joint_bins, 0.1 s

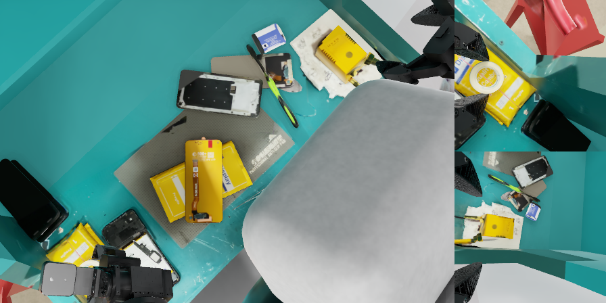R joints 37 -8 -20 -148 23 66 55, 265 -329 194, 53 18 -83, 29 -96 -2, 92. L joints 34 6 1 -120 58 26 62, 234 307 47, 30 36 -88, 77 -64 0, 48. Camera 136 86 1154, 13 -9 -99, -56 -83 0

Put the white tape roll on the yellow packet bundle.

128 128 128 128 128 128 128 255 128 128 128 128 128 128 128 172
